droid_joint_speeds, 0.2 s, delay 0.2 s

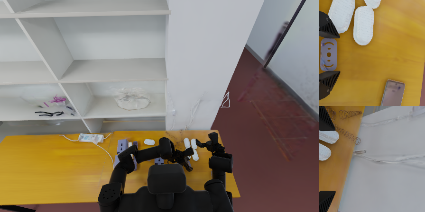R joints 3 -14 -21 -140 11 73 49, 488 -338 138, 80 23 -55, 28 -96 1, 108. L joints -61 6 -76 -97 67 71 10, 317 -223 27, 8 -51 -86, -99 -16 1, 66. Camera -107 20 1170, 68 -2 -73, -5 -100 -1

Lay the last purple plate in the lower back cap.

[0.00, 0.00, 0.00, 0.00, 0.00, 0.00, 0.00, 0.00, -0.22, 0.77, -0.04, -0.50, -0.24, -0.14, -0.70, 0.77]
